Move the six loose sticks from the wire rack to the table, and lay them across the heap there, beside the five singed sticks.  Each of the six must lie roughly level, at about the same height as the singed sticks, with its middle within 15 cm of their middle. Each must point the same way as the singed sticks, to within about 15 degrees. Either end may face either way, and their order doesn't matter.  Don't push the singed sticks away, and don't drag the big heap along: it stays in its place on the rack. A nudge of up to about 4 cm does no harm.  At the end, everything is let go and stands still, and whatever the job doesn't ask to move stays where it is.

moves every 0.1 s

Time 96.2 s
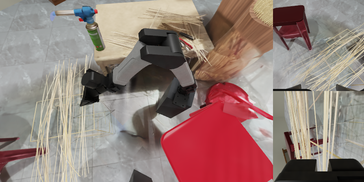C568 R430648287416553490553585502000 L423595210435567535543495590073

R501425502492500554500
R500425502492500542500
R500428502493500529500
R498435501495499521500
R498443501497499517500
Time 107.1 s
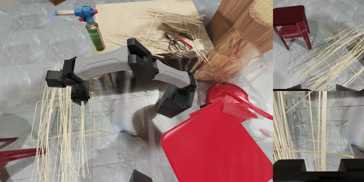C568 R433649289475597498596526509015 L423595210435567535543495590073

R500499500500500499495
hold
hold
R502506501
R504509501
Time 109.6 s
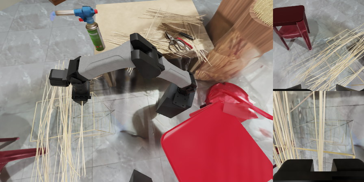C568 R433648289464593496593536509005 L423595210434567535543495590073

R481475500496500538496
R478469500496500544496
R478462500495500548496
R478455500495501551496
R480445499493501554496
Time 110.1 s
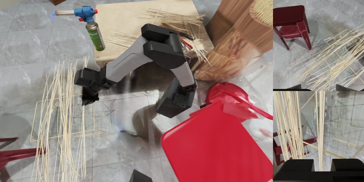C568 R433649288428569491569572506003 L423595210434567535543495590073

R483435499492502556497
R489429494491502555497
R493423490489503554497
R493424486489502542497
R495434484491502527498
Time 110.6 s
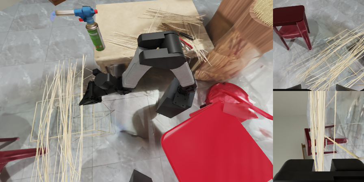C568 R432641286405529488529596500003 L423595210434567535543495590073

R497449487493502516498
R498460494494503511498
R497463501495504510498
R496464504496504510498
R496464504496504510498
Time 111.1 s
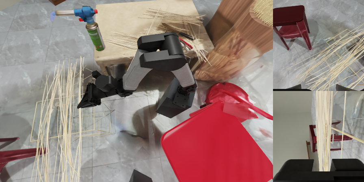C568 R432639282404525485526597498003 L423595210434567535543495590073

R496464504496504510498
R497467504497504509498
R497473502498503507498
R498485501499501504498
R500498499
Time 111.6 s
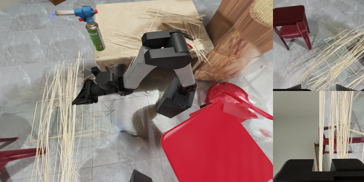C568 R430629283402515488516599494003 L423595210434567535543495590073

R501506498
R501507498
R501507498
R500507499
R500507500
R500507500
R500506500
R500506500
R500506500
R500506500
R500506500
R500505500
R500504500
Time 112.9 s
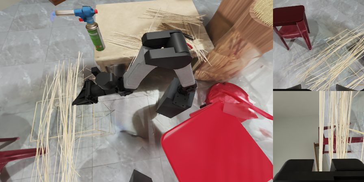C568 R430629283402516488517598494003 L423594210434567535543495590073

R500503500
R500503500
R500502500
R500502500
R511502510501505500498
R522501521501509500498
R532499529501513500498
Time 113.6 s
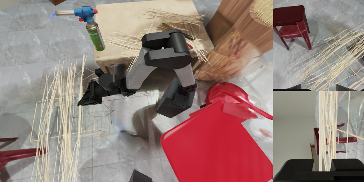C568 R436637284403524490524597495003 L423594210434567535543495590073

R524483526501512504498
R518463530501514511498
R518457535502515513498
R525462541502517512498
R518467535502515510498
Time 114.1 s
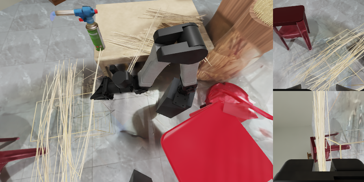C568 R447637293404526504526596495003 L423594210434567535543495590073

R517469536502515510498
R519470538502516510498
R526471543502517510498
R519472536502515510498
R517471536502513511498
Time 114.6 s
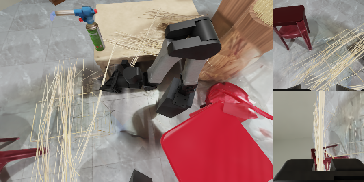C568 R456636305405525519525597493003 L423594210434567535543495590073

R517471538502512511498
R523472544502512510498
R517472535502509510498
R516472533503506510498
R516474533503504509498
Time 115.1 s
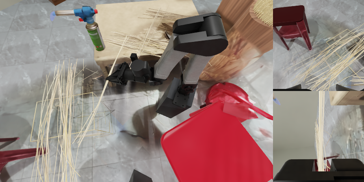C568 R463635319408524532522597491003 L423594210434567535543495590073

R521476538503503508498
R516476526503501508498
R514477522503498509498
R513478524503497508498
R516479531503498508498
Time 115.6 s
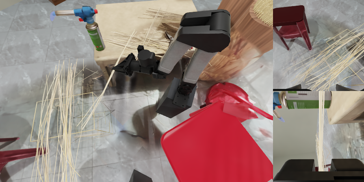C568 R470635334411524538521597488003 L423594210434567535543495590073

R513480524504498507498
R512479520504497507498
R512480522505496507498
R514480529505497507498
R511481524505498507498
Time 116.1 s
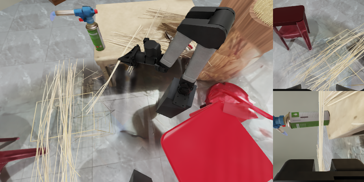C568 R476634349412523542519597485003 L423594210434567535543495590073

R508482522505496507498
R507482526506496506498
R509484534506497506498
R506484528506498505498
R506487525506497504498
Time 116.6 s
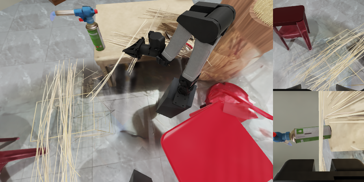C568 R481633361413521544516598485003 L423594210434567535543495590073

R508488527505496503498
R510490535505497503498
R509491529504498502498
R508495526503497500498
R509497526501495498498
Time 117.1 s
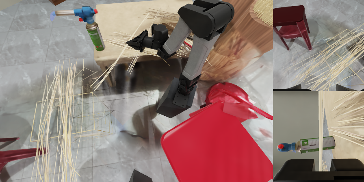C568 R485631374413518546513598487003 L423594210434567535543495590073

R511499534501495497498
R511499528501497497498
R510502526500496497498
R510504526498495496498
R512504534498495496498
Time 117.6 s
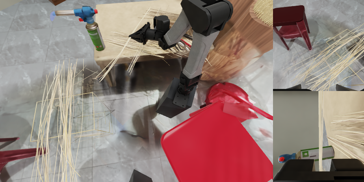C568 R490631388413521545516598486003 L423594210434567535543495590073

R512501527499497497498
R512502526499496496498
R512504526498496496498
R514504535499496496498
R513503527499497497498
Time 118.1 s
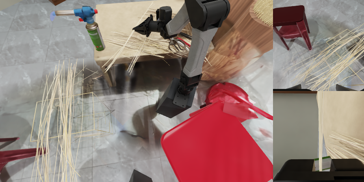C568 R496631403414525544520597485003 L423594210434567535543495590073

R513503527499497496498
R512504527498496496498
R514504535498496496498
R514503527499497497498
R515511525496498492498
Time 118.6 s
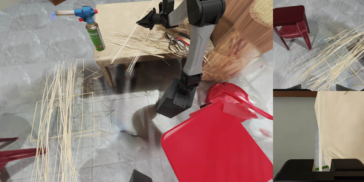C568 R501632416415529544524596483003 L423594210434567535543495590073

R514518523494497488498
R509516518495497489498
R512523516492498486498
R515531514489499481498
R515538517488499477498
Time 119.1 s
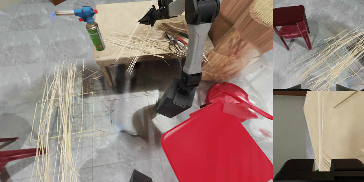C568 R504637424419545538538589477003 L423594210434567535543495590073

R517541515488500474498
R516543506488501474498
R513544498487501474498
R510536494490501480498
R507526495494500487498
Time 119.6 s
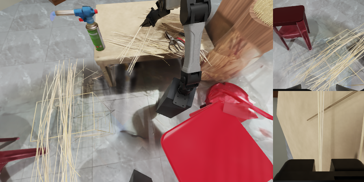C568 R509648428433568531559573466002 L423594210434567535543495590073

R502514496498500492518
R499505501500500495518
R503496501501500496516
R507489499501500497500
R518470495502500497513
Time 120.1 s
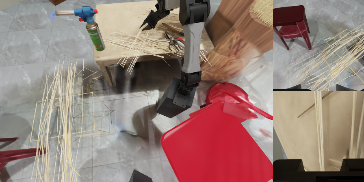C568 R510650425436572527562569463023 L423594210434567535543495590073

R528450492503500498513
R535430489505499498519
R529435495507500499510
R529431493508499500507
R516451494506498501500
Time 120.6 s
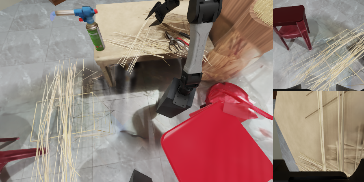C568 R521635422438573528563568462045 L423594210434567535543495590073

R508466494504497501500
R502475496504497501500
R501478499504498501500
R500478501505498502500
R500477503506498502500
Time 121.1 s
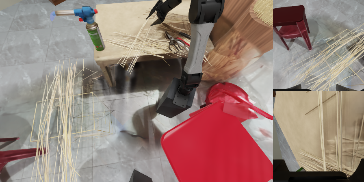C568 R522632420438574526564567462045 L423594210434567535543495590073

R500479503507499502500
R501483503505499501500
R501488502504500501500
R501496502
R501503500
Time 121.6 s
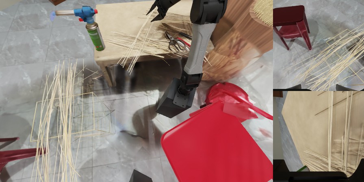C568 R522627421437571529563570466045 L423594210434567535543495590073

R501505500
R500505500
R500505500
R500505500
R500505500
R500505500
R500504500
R500503501
R500502501
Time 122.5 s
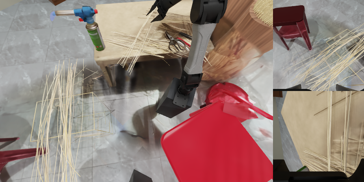C568 R522627421437571529563570466045 L423594210434567535543495590073

hold
hold
R500502500
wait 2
R492501487499499499500
R484501474499497497500
R478498463499496496500
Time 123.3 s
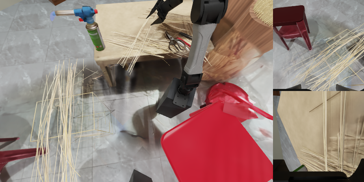C568 R521631416437573526564568464045 L423594210434567535543495590073

R479489473502497497500
R477483476505497497500
R479485477505498496500
R479489470503498495500
R483492477502499495500
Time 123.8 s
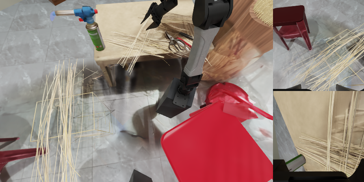C568 R512628403437575521568567470045 L423594210434567535543495590073

R482493476502499495500
R482493474502499495500
R479494467502499495500
R482492475502499496500
R482492476503499496500
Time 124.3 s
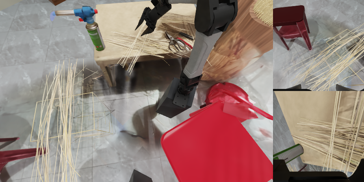C568 R505627390439577517572564474045 L423594210434567535543495590073

R482493476503500495500
R480495468502500494500
R483494475501500496500
R482494475502500496500
R483495474502500496500
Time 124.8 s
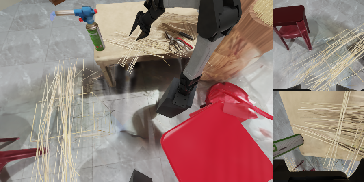C568 R497626379441579515576561478045 L423594210434567535543495590073

R481496468501500495500
R483495475501500496500
R483494475502500496500
R484496473501501495500
R481496467501500495500
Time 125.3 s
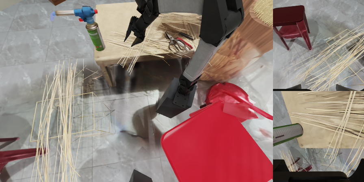C568 R490625367443582512580558482045 L423594210434567535543495590073

R484496474501500496500
R485497473501501496495
R486498472501501495495
R483498467501501494500
R486496473501500495500
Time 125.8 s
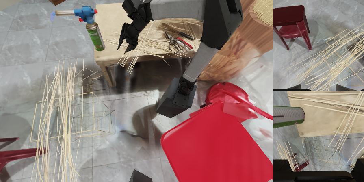C568 R482625354446584508583555487040 L423594210434567535543495590073

R487496473501501495500
R486496473501501495500
R483495468501501494500
R486494474500500495500
R485494475500501495500
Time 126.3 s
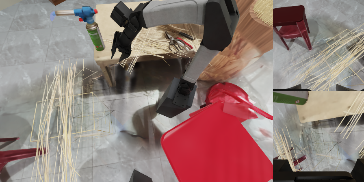C568 R475625341448585505585552492040 L423594210434567535543495590073

R483495475501501495500
R480498470501501494500
R483501474500500494500
R484505474499501492500
R484507474500501491500
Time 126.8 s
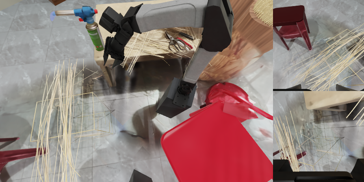C568 R468623330449586503586551496040 L423594210434567535543495590073

R481507470500501491500
R485505474500500492500
R485505474500501492500
R484506474501501492500
R481507469501500492500
